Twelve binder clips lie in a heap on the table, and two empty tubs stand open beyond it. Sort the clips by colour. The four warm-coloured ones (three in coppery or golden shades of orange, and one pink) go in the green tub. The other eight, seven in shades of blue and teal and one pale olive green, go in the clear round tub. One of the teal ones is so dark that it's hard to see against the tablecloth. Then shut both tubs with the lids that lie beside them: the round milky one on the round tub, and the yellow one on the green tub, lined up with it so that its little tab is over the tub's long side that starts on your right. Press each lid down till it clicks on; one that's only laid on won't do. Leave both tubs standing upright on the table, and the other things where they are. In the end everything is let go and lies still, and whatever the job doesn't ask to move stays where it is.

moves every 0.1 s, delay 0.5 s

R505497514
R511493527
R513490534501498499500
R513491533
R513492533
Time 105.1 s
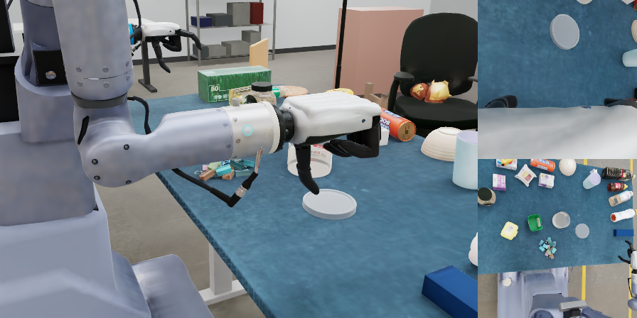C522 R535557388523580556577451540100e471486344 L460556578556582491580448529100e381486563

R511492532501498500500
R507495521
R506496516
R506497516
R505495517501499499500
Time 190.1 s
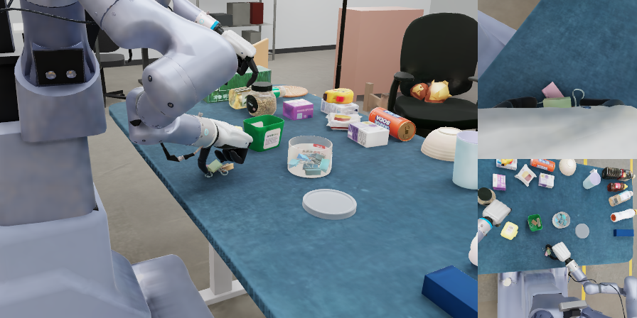C522 R486598482455577545559488580051e483527382 L499569562490596475598505481053e402490566

hold
R499501500501500500491
R499501500501500500491
R500502500500500500481
R500500500500500500481
R500500500500500500481
R500499501500500500482
R501499501500500500491
R501499500500501500491
R511480501500500501491
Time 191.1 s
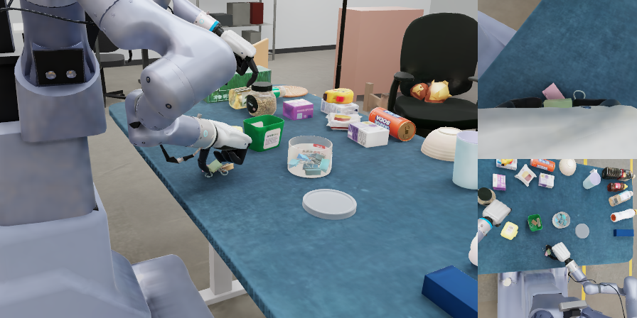C522 R486598482455577545559488580034e483528382 L499569562490596475598505481053e402490566

R521462501499499501490
R532465503
R533479504499498500490
R534487503
R524491502
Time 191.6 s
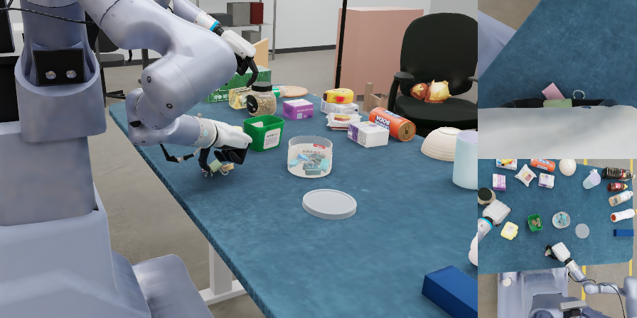C522 R487597482455577545559488580030e484526382 L499569562490596475598505481053e402490566

R523493501499499499490
R528491502498498500490
R538488503
R524492502
R524493502499498500490
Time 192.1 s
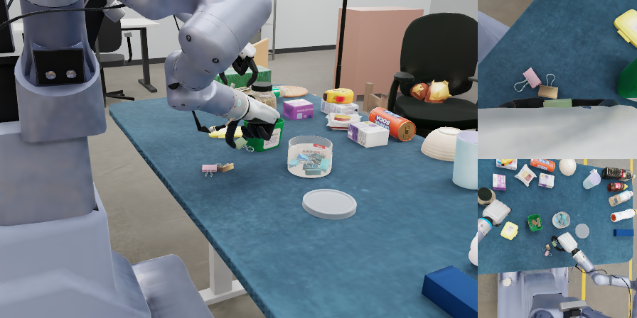C522 R501585484454577543558490581030e495513381 L499569562490596475598505481053e402490566

R529492503e509481506
R539488502498499499490
R524493501498498498490
R524494502499499499490
R528496503498499500490
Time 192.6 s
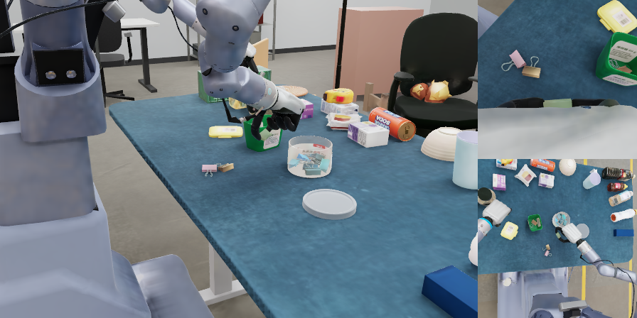C522 R514581485452578541556491582030e499505383 L499569562490596475598505481053e402490566

R532495503
R524496502499499499490e499506503
R513505502
R506511502
R503513501
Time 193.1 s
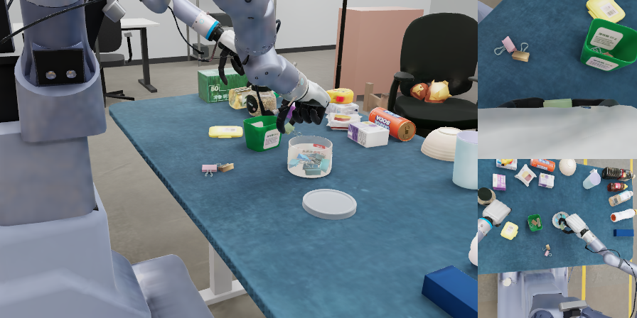C522 R528577486451579538554494584030e502500385 L499569562490596475598505481053e402490566

R504510500
R504508500500499501490
R503507501
R503507501
R502507501
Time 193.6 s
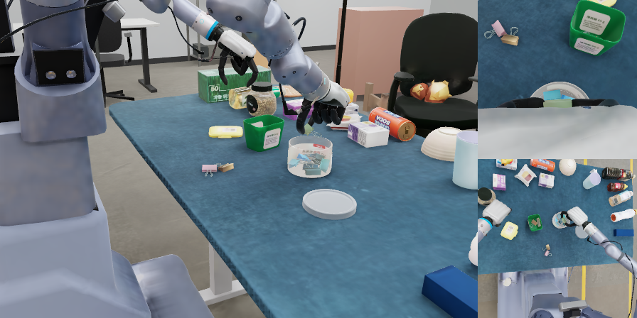C522 R537579487451580536553494584030e501504387 L499569562490596475598505481053e402490566

R502507500
R501504500
hold
hold
hold
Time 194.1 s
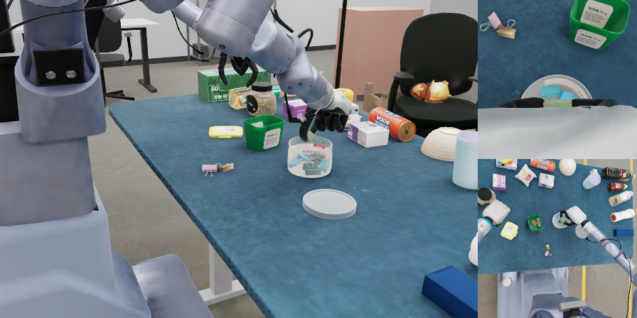C522 R538583487451579536553495585030e498511388 L499569562490596475598505481053e402490566

R500505500500500499531
R500509500500500499531
R499505500500500501517
R500498501500500501505
R490481500499502499500
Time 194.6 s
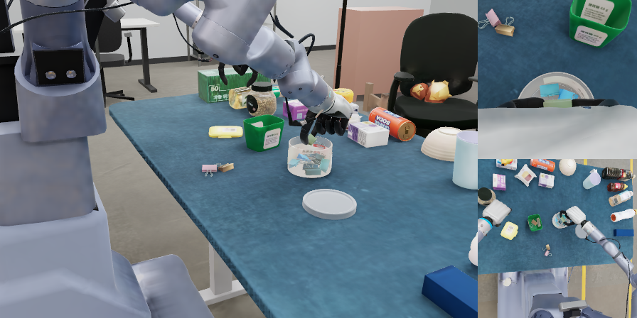C522 R539584487450579536553495585030e497513388 L499569562490596475598505481053e402490566

R478468500498504499500
R470484495496502496500
R467503494496503497500
R463511496497503500500
R465509498498503500500
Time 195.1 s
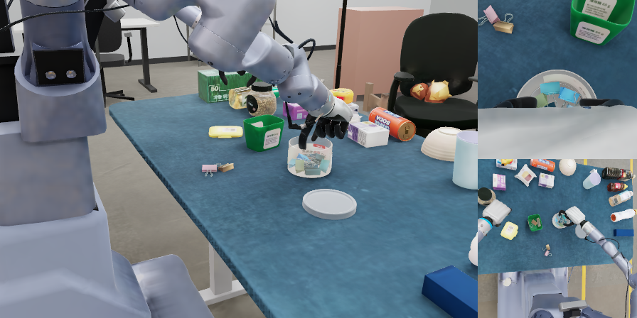C522 R538585487450579537554495584050e497513389 L499569562490596475598505481053e402490566

R465510498498504499500
R464511499498504500500
R464511499498504500500
R464511498498504499500
R464511499498503500500
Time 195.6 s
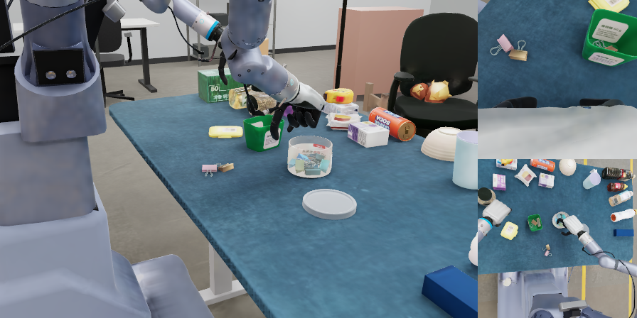C522 R523581486455582536559497581050e504496393 L499569562490596475598505481053e402490566

R468515499498503500500e491522518
R475517499498503500500e490522517
R479516499498502500500
R486512499499502499500
R491508498
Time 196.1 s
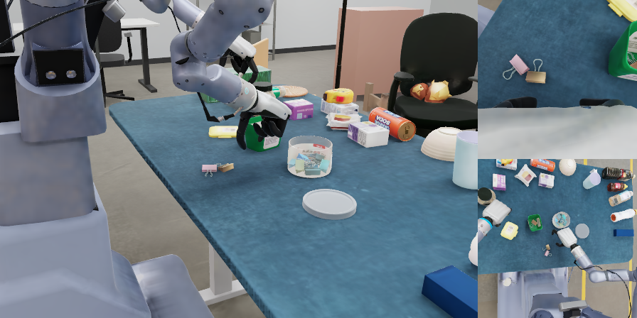C522 R506586485460584536564498577050e502504399 L499569562490596475598505481053e402490566

R496509498
R499510499
R499510499
R498509500
R499508499
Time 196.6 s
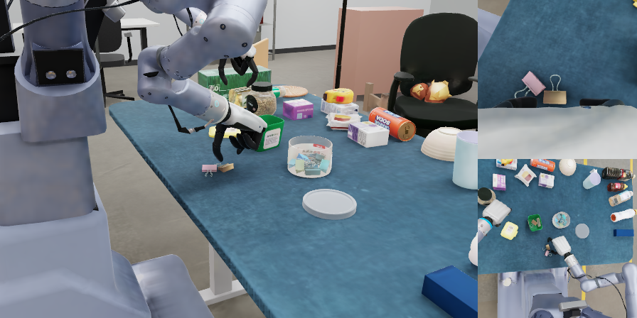C522 R495593485461585535567500574050e498514405 L499569562490596475598505481053e402490566

R498508499
R499508499
R499505499
R500502499
hold
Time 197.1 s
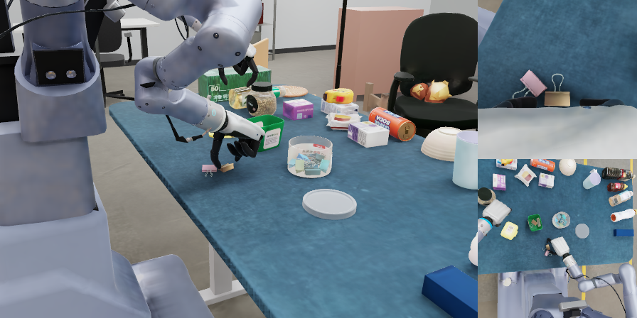C522 R494597485462585536568499574050e496517406 L499569562490596475598505481053e402490566

hold
hold
R499502500499501500491
R499503500500501500491
R499502500500500500481
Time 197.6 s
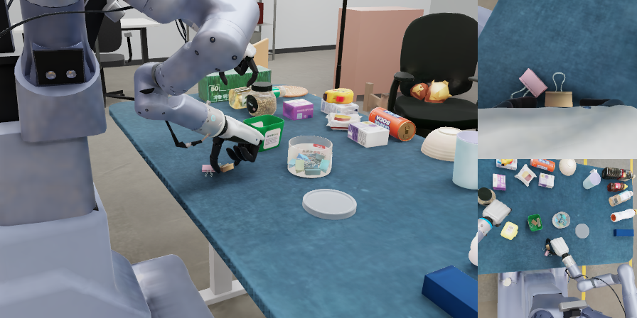C522 R494600484462585535568500574050e495518406 L499569562490596475598505481053e402490566

R499501499499500500481
R500501499500500500481
R500500500500500500483
R500500500500500500491
R500500500500500500491
R512482503500500500491
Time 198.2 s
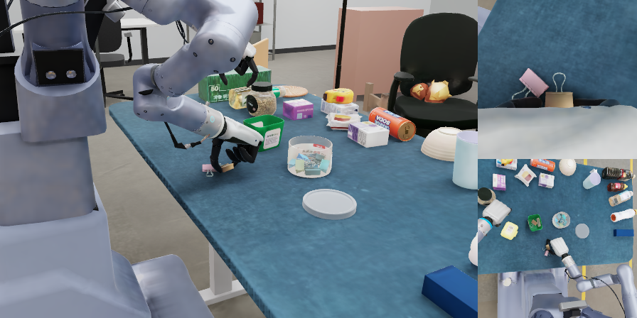C522 R494600484462586535568500573033e495519406 L499569562490596475598505481054e402490566

R525464506
R533456518500498497490
R529460525498496496490
R521469530497495494490
R517477531497494491490
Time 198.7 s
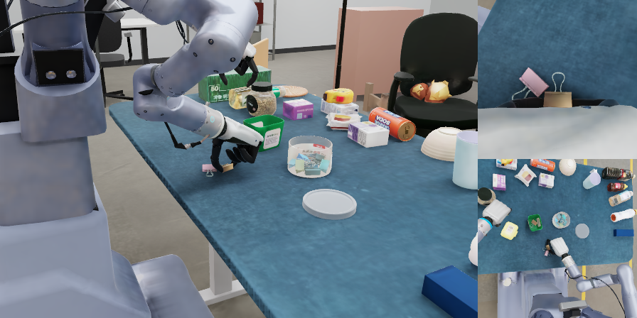C522 R494600484462586535568500573030e496517406 L499569562490596475598505481054e402490566

R514483531497493491490
R515484531496494492490
R514484532496494492490
R513484533497493491490
R514488533496493491490
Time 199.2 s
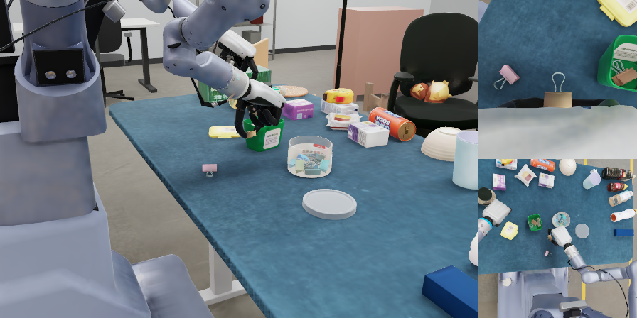C522 R507583494467590529564499577030e502501412 L499569562490596475598505481054e402490566

R513493532496494492490
R510495528497495493490
R507498520498496495490
R504506510498497497490
R502512504
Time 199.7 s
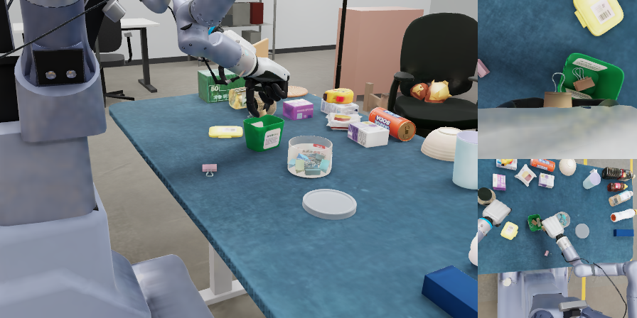C522 R514575510479596518553496584030e501494425 L499569562490596475598505481054e402490566

R500513503499499498490
R501510503
R501509502
R501507502500499499490
R500508501
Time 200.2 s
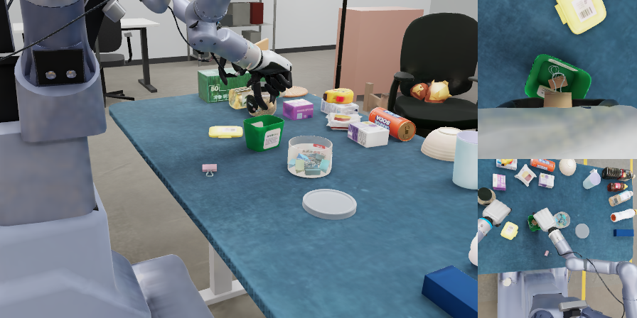C522 R518575520486598512547495588030e497493434 L499569562490596475598505481054e402490566

R501507501499499499490
R501507501
R501503501
hold
hold
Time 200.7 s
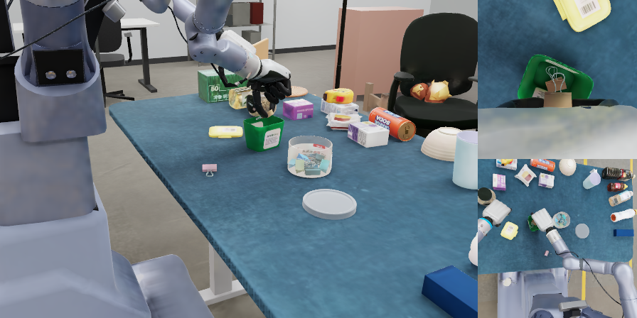C522 R519580521488599512546495589030e495497435 L499569562490596475598505481054e402490566

hold
R501502501500499499531 L499502492498499500500
R501504501500499499531 L497505483497499499500
R499502500500500500517 L495507478497499500500
R499497500500500500506 L494508477497498500500
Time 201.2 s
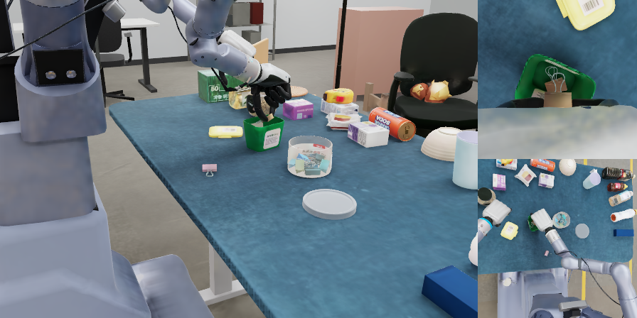C522 R519582521489599511545496589030e494498436 L499569562490596475598505481054e402490566

R501482496 L495506482
R504469493 L496505485499499500500
R506463492 L497505486498499500500
R503476495 L497503491
R506487485501500501500 L497503491
